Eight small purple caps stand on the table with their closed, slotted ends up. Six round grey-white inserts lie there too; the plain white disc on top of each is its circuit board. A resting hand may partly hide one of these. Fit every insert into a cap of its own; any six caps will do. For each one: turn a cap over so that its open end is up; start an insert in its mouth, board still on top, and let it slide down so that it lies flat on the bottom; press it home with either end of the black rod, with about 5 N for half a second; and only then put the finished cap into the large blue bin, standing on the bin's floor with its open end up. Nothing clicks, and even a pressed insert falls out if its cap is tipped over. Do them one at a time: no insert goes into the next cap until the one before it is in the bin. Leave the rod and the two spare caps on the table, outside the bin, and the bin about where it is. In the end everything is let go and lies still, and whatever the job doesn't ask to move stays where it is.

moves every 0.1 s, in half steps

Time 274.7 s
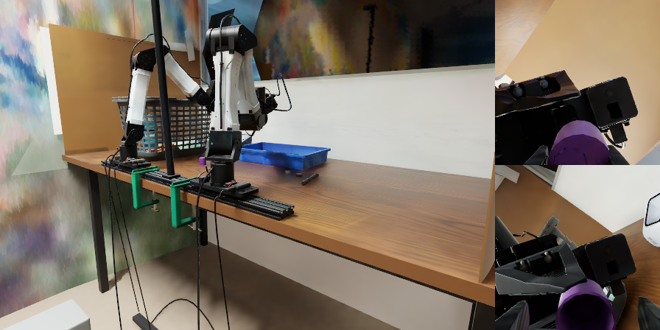C511 R500506541481491598554582518053 L498505537578512438544419539026

R500498502500500500495
R498500502500500500495
R498500500500500500490
R500500500500500500490
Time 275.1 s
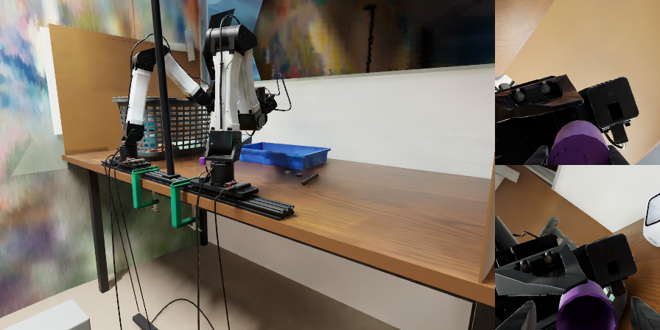C511 R500506541481491598554582518044 L498505537578512438544419539026

R500500500500500500490
R500500500500500500490
R500500500500500500490
R500500500500500500490
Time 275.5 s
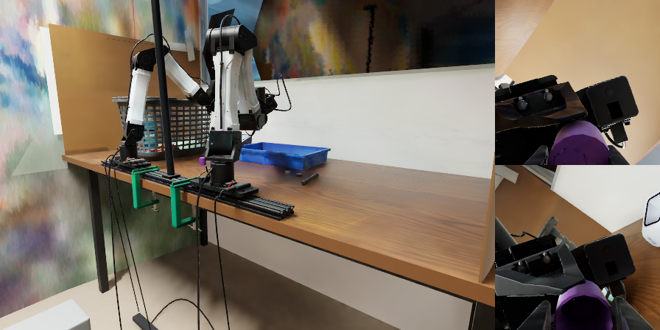C511 R500506542482491598554582517029 L498505537578512438544419539026

R500498500500498500490
R498496498500498500490
R498496498500498500490
R500496498502498500495
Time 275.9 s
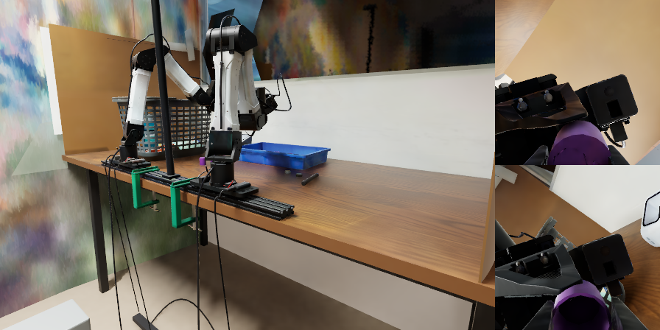C511 R500506542482492598554582517027 L498505537578512438544419539026

R500496498502498500495
R500496498500500500495
R500496498500500500505
R500496498 L500500502500500500518
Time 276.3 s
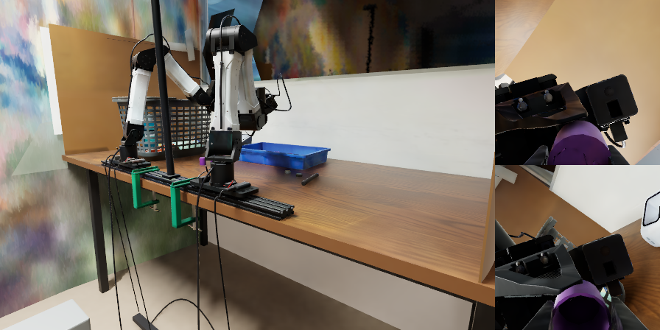C511 R500506542482492598554582517027 L498505537578512438544419539030

R500496500 L500500502500500500518
R500496500 L500500502500500500511
R500496498
R508496483496500497500 L490502515504502500500
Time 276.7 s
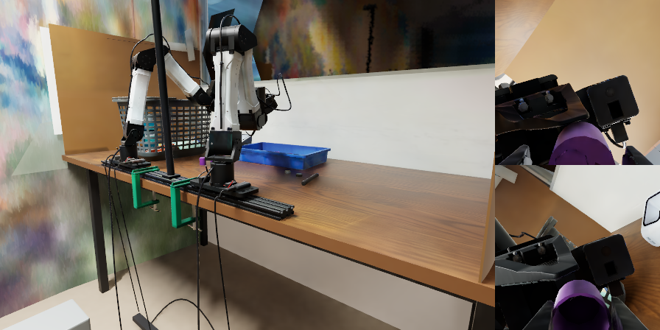C511 R500506542482493598554583516027 L497506537577513438545420540044

R516498470489500493500 L481504529508502501500
R518506447484502488500 L474502533526508495500
R516518432480504482500 L469498528543516489500
R503542425471502481500 L468498516558524479500
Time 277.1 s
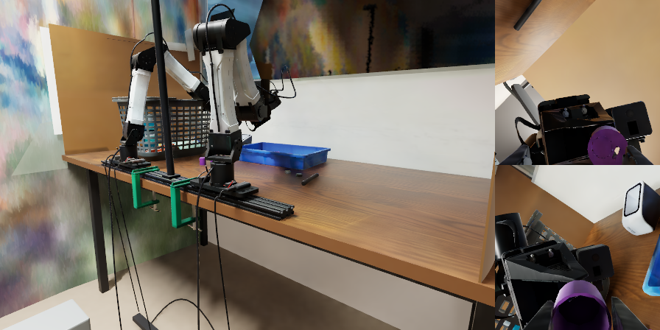C511 R503507534483505598557582506027 L491510541573525437558428538044

R493556426469500478500 L471498514569528469500
R486566433468500474500 L475512511573528469500
R484570437466502472500 L475524511573526475500
R483576442464502470500 L475530509570526479500
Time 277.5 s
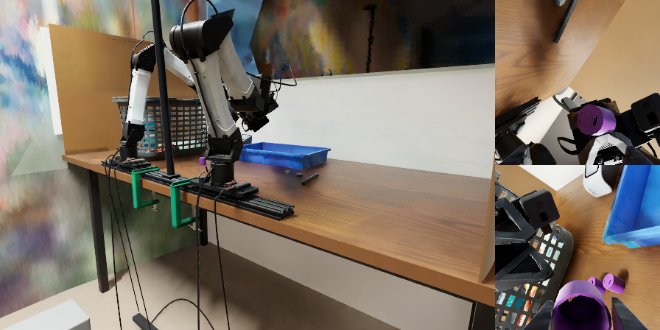C511 R500515523483526595563577490027 L484514541566539436557419510044

R487578445462506468500 L473530507568524483500
R490582451460508467500 L472526503567524488500
R488586453457508465500 L468524498565524490500
R491588457455508465500 L463520491564524492500
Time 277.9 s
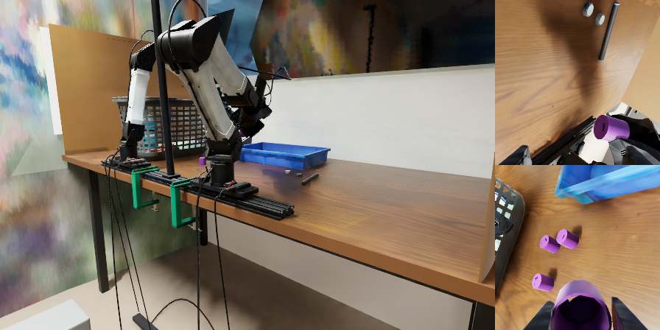C511 R496526514489549587572564473027 L480520543562556444555419479044

R497590456453510466500 L458526483562524496500
R501592460453512466500 L457532477561524500500
R505590461453512466500 L457536477559524503500
R510588465452514468500 L459534481559522503500
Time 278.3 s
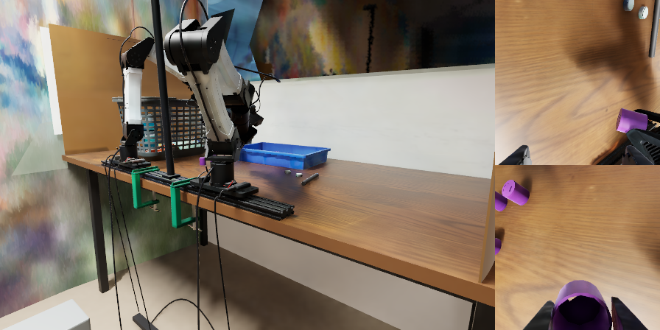C511 R492538508498568573580545460027 L473526540555571456552429452044

R514586468452514470500 L464532486559522503500
R517574476454514469500 L466528488559522503500
R520554483458514469500 L469526492559522503500
R521538493464514470500 L473522495557520505500
